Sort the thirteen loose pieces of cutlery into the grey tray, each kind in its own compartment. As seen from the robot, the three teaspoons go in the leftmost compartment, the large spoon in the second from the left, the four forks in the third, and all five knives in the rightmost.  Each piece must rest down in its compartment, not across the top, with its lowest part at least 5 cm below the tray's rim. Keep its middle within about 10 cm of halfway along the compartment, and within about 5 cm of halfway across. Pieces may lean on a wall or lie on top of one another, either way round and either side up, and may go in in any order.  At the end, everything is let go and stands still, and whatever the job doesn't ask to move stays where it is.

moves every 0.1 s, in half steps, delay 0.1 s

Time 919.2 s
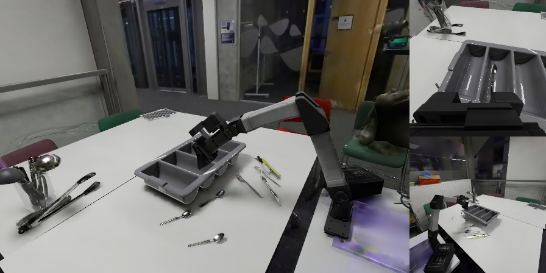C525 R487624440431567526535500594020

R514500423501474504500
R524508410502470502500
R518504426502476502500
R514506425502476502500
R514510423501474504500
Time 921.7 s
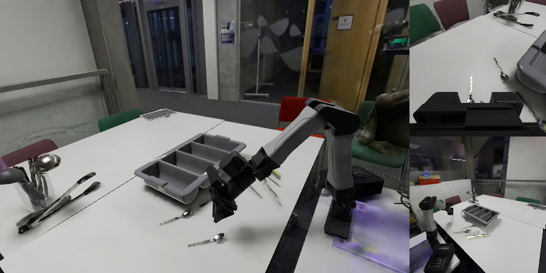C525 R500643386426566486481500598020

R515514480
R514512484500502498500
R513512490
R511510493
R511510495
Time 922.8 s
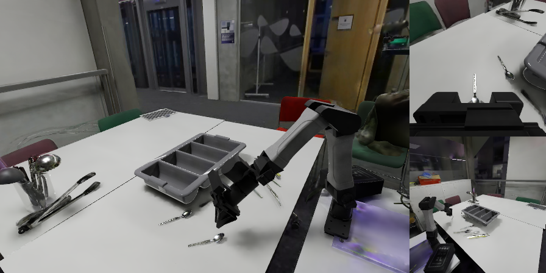C525 R502645384427567486482500598020

R498494500
R498494500
R498494500
R498494500
R498496500
R498496500
R498496500
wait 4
R486506496500500500507
R475512493500498500507
R459520487500498500505
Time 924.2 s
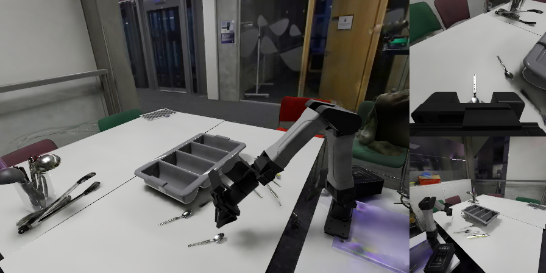C525 R500644383426566486482500598028

R448528483
R448540483500498498500
R453546486
R465550491
R474550495
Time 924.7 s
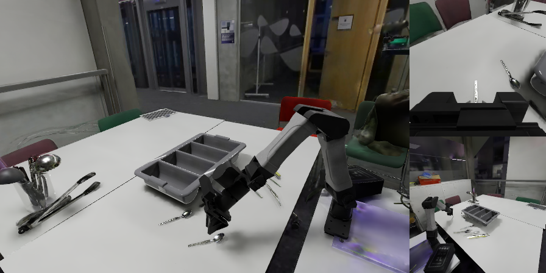C525 R492650381426566485480500598028

R482540496500500500500
R486536496
R488532496
R492538499
R500544500
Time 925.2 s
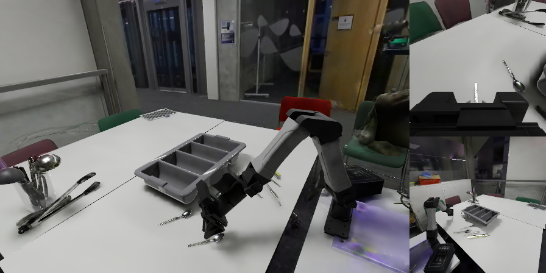C525 R490652380425564485480500598028

R506548501501500494500
R508546501501500492500
R512546502501500492500
R516546502501500492500
R516544502501500492500
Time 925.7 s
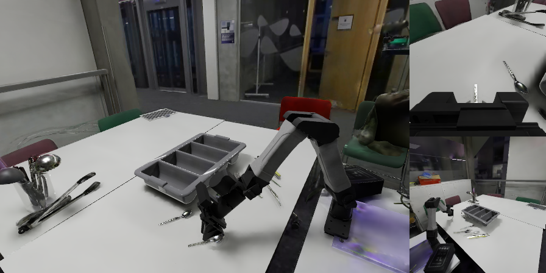C525 R490654380424563485480500598028

R514542502501500490500
R512538502501500492500
R512536502501500492500
R512536502501500492500
R512534502501500492500
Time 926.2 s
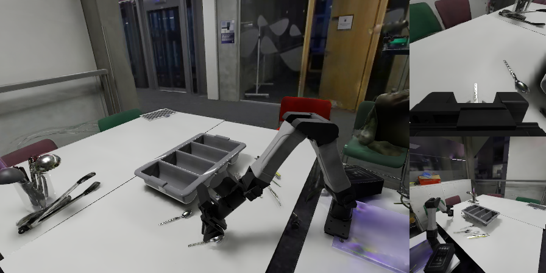C525 R490656380425564485480500598028

R510524501501500494500
R504510501
hold
hold
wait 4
R500498500500500500472
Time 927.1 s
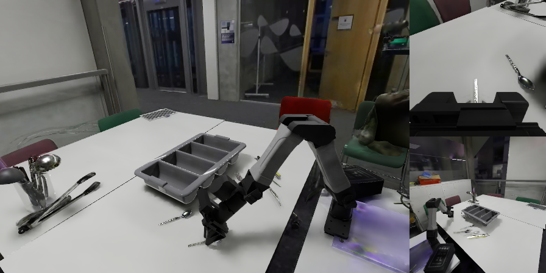C525 R491659380426566485480500598028

R500498500500500500472
R500498500500500500485
R500498500500500500493
R500498500500500500493
R500498500500500500493
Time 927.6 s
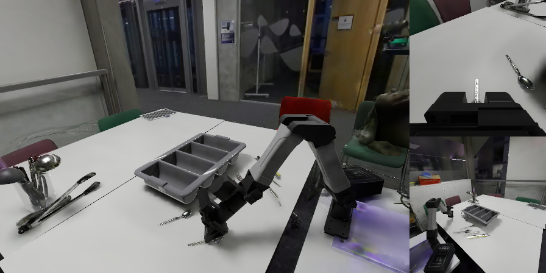C525 R492659380427566485480500598007

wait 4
R496468499
R492438499499500504493
R490396503499504504493
R483356504499508508493
R470342526501516510493
R470352546499524508493
R474404571500530502493
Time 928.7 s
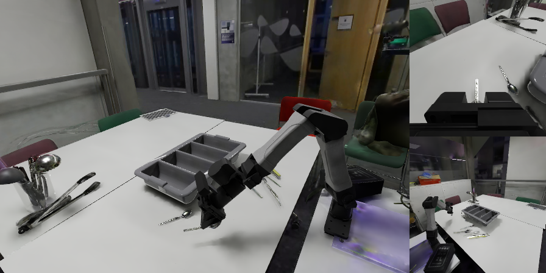C525 R486637381422561488484499599007

R482450588501532494493
R487478601501534492493
R492488574499526492493
R483492568499524494493
R476498572499526496493
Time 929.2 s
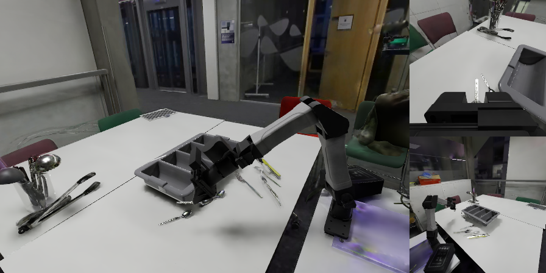C525 R481628397420560503502499600007

R469498585499530496493
R478498572499526496493
R476494577498528498493
R476492577498530500493
R466492586500534500493
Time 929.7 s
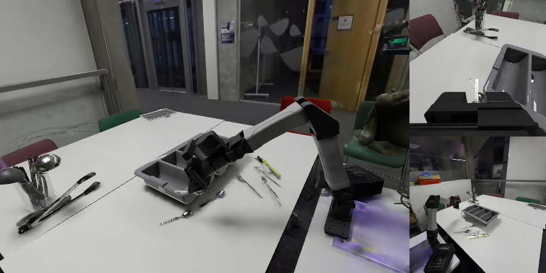C525 R476627409421560513516499599007

R476496572500528498493
R478496576500528498493
R478496578498528498493
R470494589498532500493
R480498574498526500493
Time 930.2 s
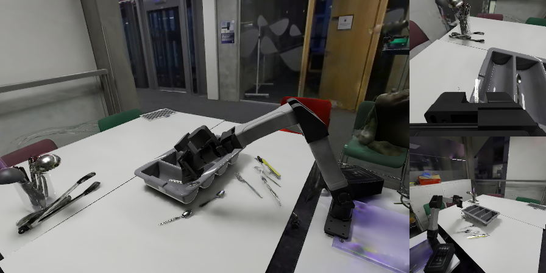C525 R468624424424558528534499594007

R480500576498526498493
R476504576499526496493
R463502584498528498493
R479506568498524498493
R477514568497522496493
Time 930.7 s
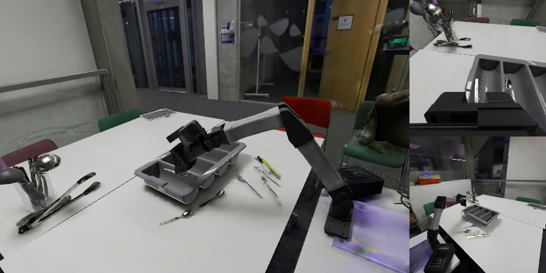C525 R461622436427556538545499589007

R469520565497522494493
R448520570498522498493
R471522555497518496493
R479544550497514492493
R480560546495512489493
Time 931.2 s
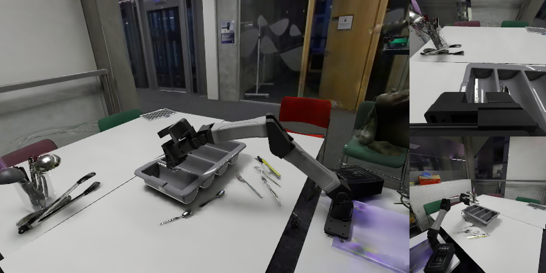C525 R452623446430555545554500584007

R479554540497508494493
R497578526495506491493
R516596516496506487493
R513582512495504491493
R507576511497504496493
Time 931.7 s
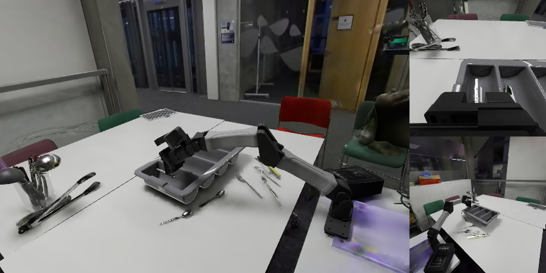C525 R451638449435561545555498583007

R498556512
R496552514499504506493
R500554512
R496538512499504504493
R492528513499504506493
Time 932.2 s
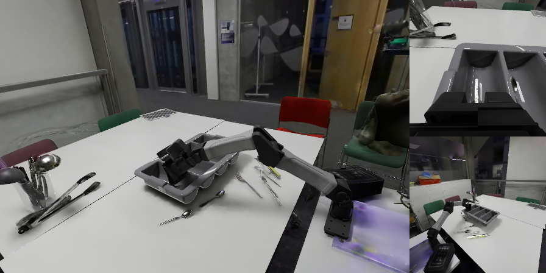C525 R452648448436562545555497583007

R492526513499504506493
R496530512
R503540510
R505544509
R505546509
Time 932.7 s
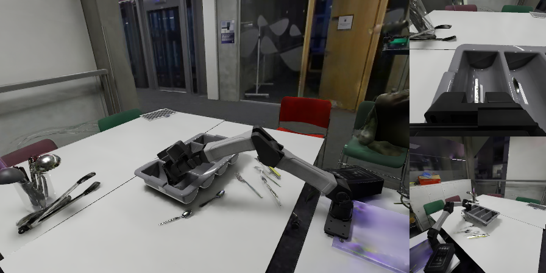C525 R451649449434560545556498583007

R505544509
R505540509
R503534510
R501528510
R501524510
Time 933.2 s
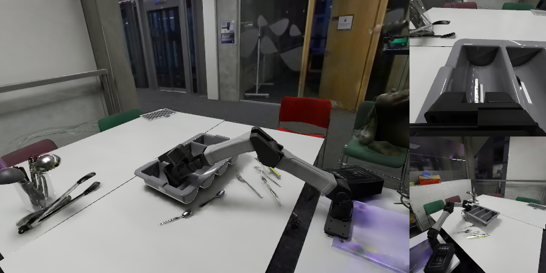C525 R451652449434561545556498583007

R501520510
R503520510
R503520510
R503518508
R505516509
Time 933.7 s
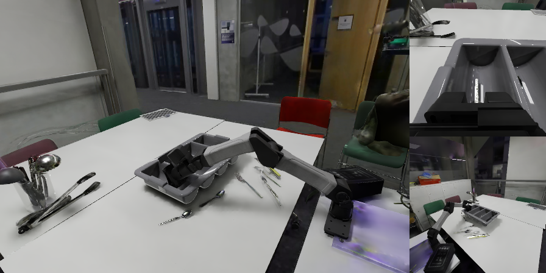C525 R451654449434560545556499583007

R505510507
R501502504
hold
hold
hold
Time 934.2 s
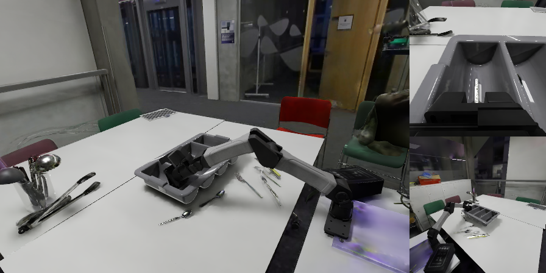C525 R452655450435561546557499582007

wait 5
R500496500500500500514
R500494500500500500514
R505468495500500502513
R509440489501500504500
R520400483
R531358478501500506500
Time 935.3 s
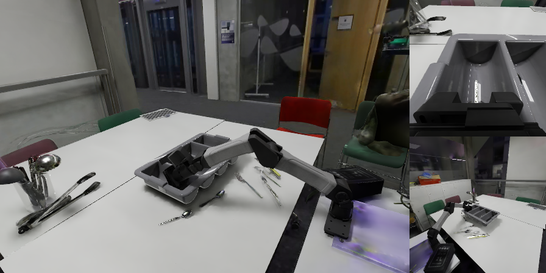C525 R454656450437562546557498582020

R521358481503500508500
R534344472503496510500
R555354465501492506500
R582392460502482500500
R588410463504474501500
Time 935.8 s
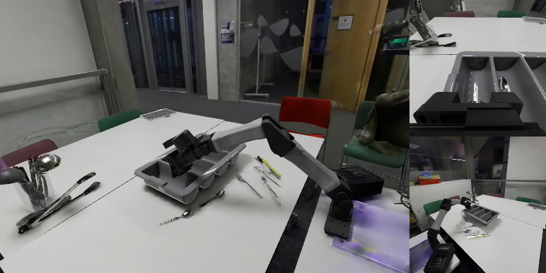C525 R461633447434559546557500582020

R587426467505466505500
R553440479505472507500
R550446486507468511500
R558450491508462513500
R570458487509460511500
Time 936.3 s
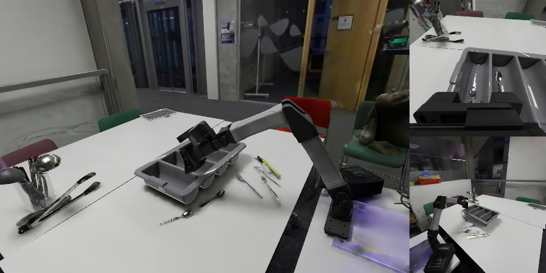C525 R478629441428561534542498591020

R574454488510456513500
R567448485512452518500
R557450481512456518500
R561462482512454518500
R563470480512450518500
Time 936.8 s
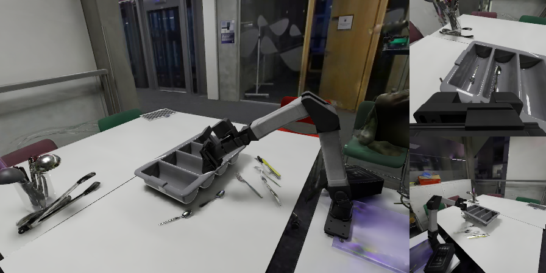C525 R493627440420557519521498598020

R561480478512454516500
R557498479512454514500
R548514476512452516500
R544520475512454516500
R533530482510458513500
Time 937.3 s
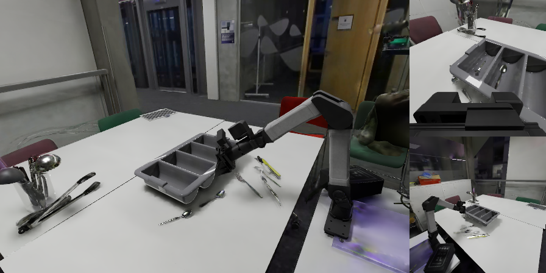C525 R505634438417555503502497600020

R514524484512464516500
R500518486512468518500
R498526488510472513500
R504526488507478509500
R503520492505482509500
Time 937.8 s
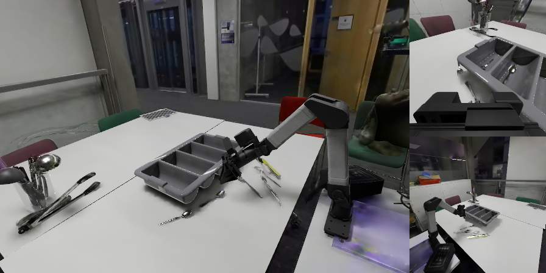C525 R507641437415551491486494599020

R501512492505486509500
R501512494505488507500
R503514492505490505500
R505516493503492504500
R507518493503492504500
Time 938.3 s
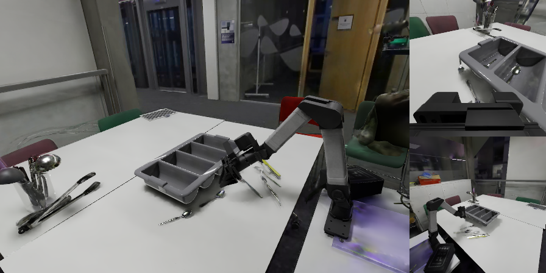C525 R507644437414550489483492598020

R507514493501492504500
R507508495501494504500
R505500495503494504500
R505498495504494503500
R507498495502494502500
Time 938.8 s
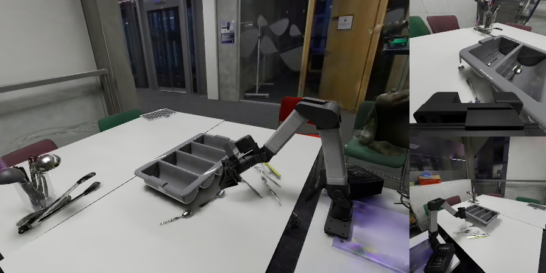C525 R507646437414549488482491598020

R507500493
R507500493
R505498495
R500494498
R498492502
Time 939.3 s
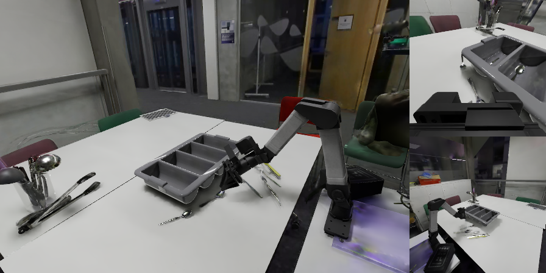C525 R508647436414549486480492598020

R500492502
R500492502
R500492502
R498492502
R498492502
R498492502
R500494502
hold
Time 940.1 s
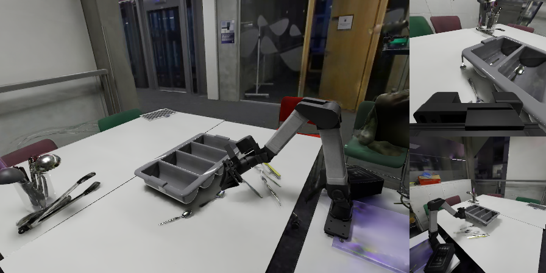C525 R508646436414548486480491597020

hold
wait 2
R488506498500500500507
R474512495500500500507
R461518493
R446524493
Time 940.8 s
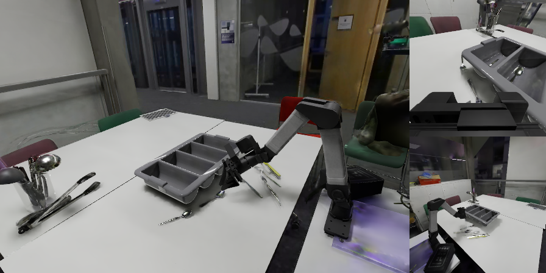C525 R507646436413548487480490597028

R443532490
R445534491
R460528497
R470532500
R476534501
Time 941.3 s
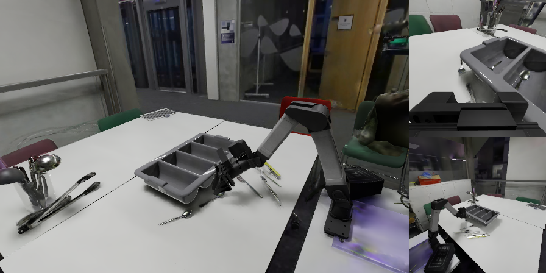C525 R499650435413548486479490597028

R478532499
R482532498
R484528496
R484528498
R488532496
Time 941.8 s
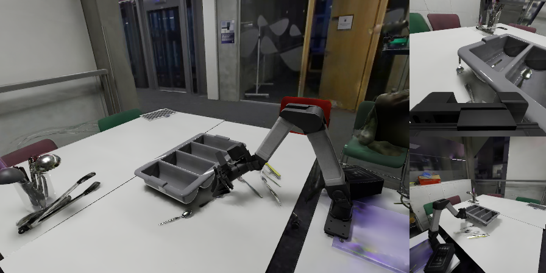C525 R498654435413548487479490597028

R490534497
R493530495
R497528496
R499528494
R499528494
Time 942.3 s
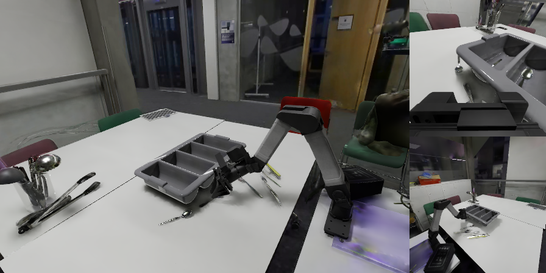C525 R497655436412547487480489597028

R501530492497502496500
R503532492497502494500
R503532492495502493500
R503532492495502493500
R503532492495502493500
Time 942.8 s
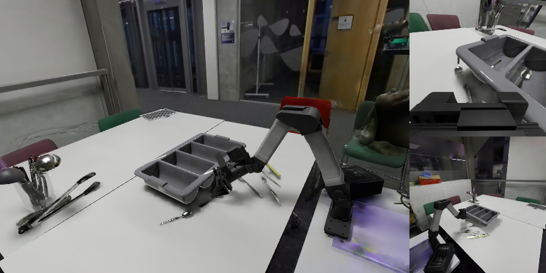C525 R497655436412546487480488597028

R503526492497502494500
R501512494
R499502496
hold
hold
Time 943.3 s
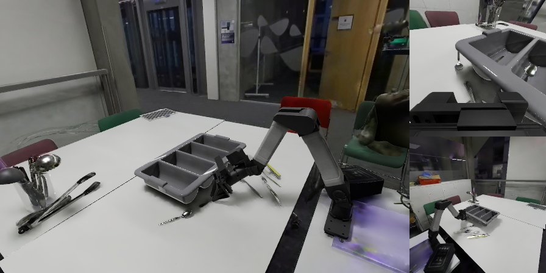C525 R497659435414549487480491598028

hold
R500500500500500500472
R500500500500500500472
R500500500500500500486
R502504498498500498496
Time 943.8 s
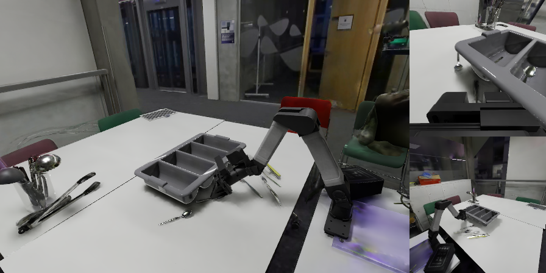C525 R497658435413548488481490598005

R502504498498500498496
R502504498
R502502498
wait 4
R520490486500500500496
R536478472502500502496
R563454454501502504496
R574430445501506504495
R558388457501514508495
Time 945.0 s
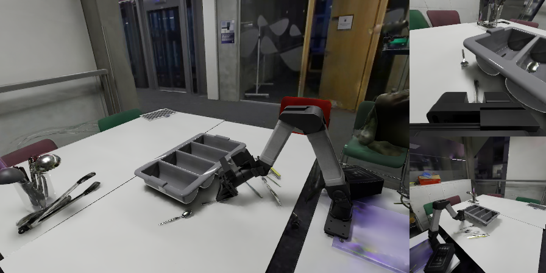C525 R509655426415551487481493598005

R536356474503522510495
R513340494503532510495
R510348501497538504495
R498376512492540497495
R485388522491542495495
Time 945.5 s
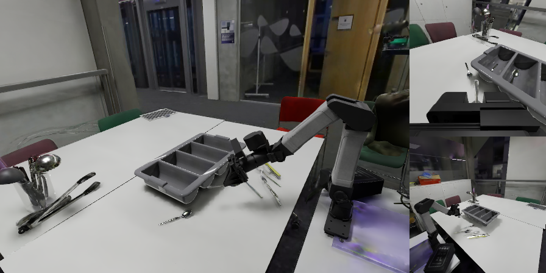C525 R509626424411546502498491600005

R463422533493542495495
R449450538493540493495
R453474534495532495495
R446500539495532493495
R442510541495532495495
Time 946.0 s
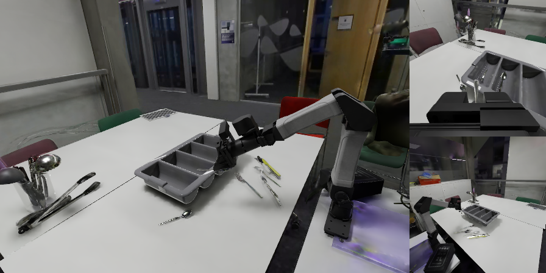C525 R500618429414549516516495599005

R424506544496532499495
R441494533499524504495
R441488535499524506495
R435486538499526508495
R414490543499530508495
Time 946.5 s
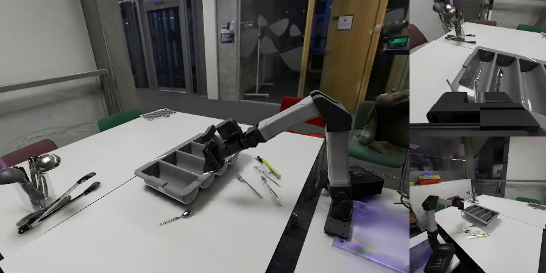C525 R488623435420553528531497595005

R435492532501522506495
R441494531499522504495
R439494534499522504495
R418494544499526506495
R439494532501520506495
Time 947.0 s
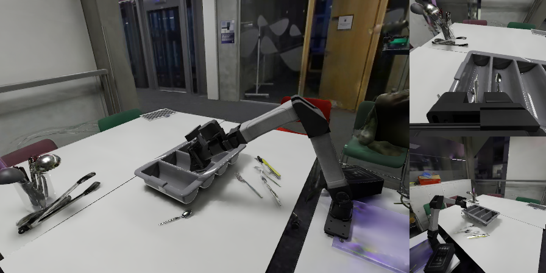C525 R472624442424553539545498589005

R444500529499518504495
R441502531500518502495
R418500538499520504495
R440498528499516504495
R448512525500512502495
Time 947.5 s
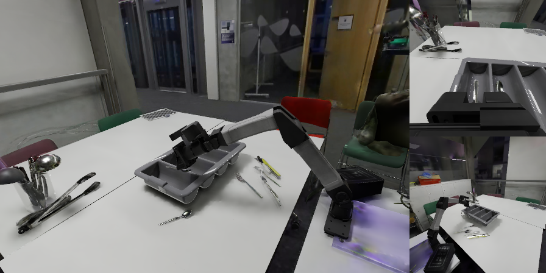C525 R459626448428552546553499585005

R448522527500510500495
R444522529500510500495
R459546523500506500495
R480568515
R489558511
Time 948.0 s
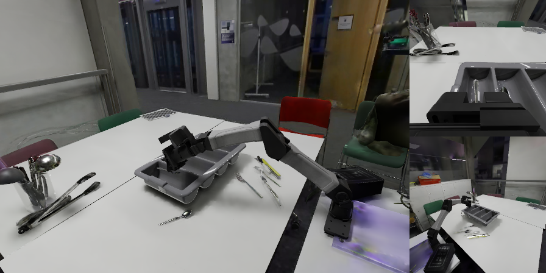C525 R451633451431554548556499583005

R489560511
R489552511503502506495
R486542512503502510495
R486538512505502511495
R484534512505502511495
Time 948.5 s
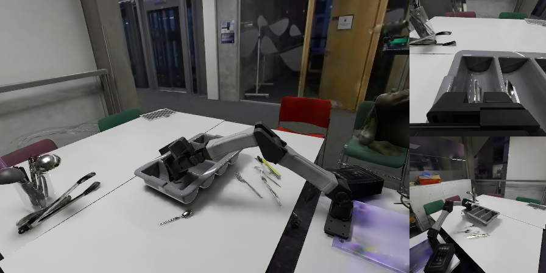C525 R452645451432556548556498583005

R486528512505502511495
R486522512503502510495
R489514511503502508495
R489512511503502508495
R489514511503502508495
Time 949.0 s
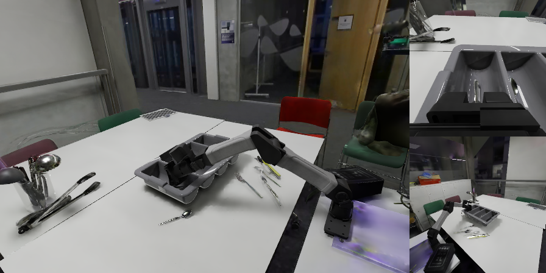C525 R451650451432555548557498582005

R491516511503502508495
R491522509503502506495
R493522509503502506495
R493516509503502506495
R493508509503502506495
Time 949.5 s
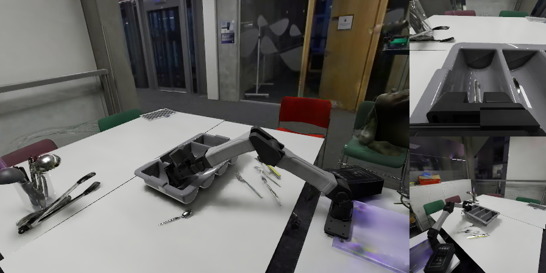C525 R451653451432555548557498582005

R491500509503502508495
R491498509503502508495
R491500509503502506495
R495502507503500506495
R495502505
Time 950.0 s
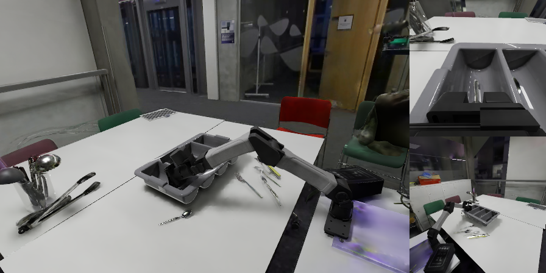C525 R450653451431553549557499582005

R499500506
R497494506
R497494504
R500496500
hold
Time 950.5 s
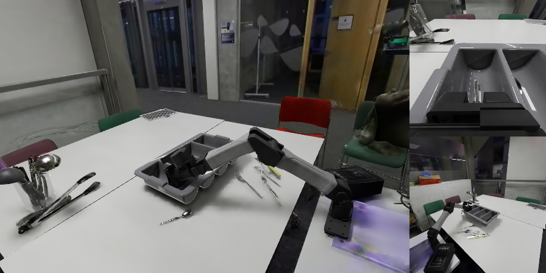C525 R450653452430552549557499582005

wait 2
R500496500500500498516
R500496498500500498516
R507470495500500500516
R511444489
R524406483502500502500
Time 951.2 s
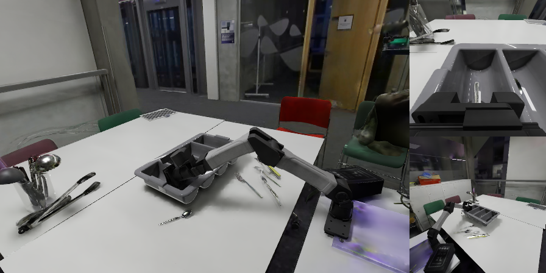C525 R450654451430553549557499582022

R531360476
R521360481503500508500
R517348462503498510500
R526360443
R535402420497494494500
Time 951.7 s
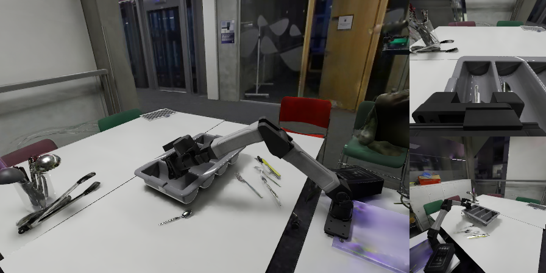C525 R455632446428549549556500583022

R531426405495490489500
R527444403494490487500
R525466404492490485500
R522474406492490487500
R517470405493488489500
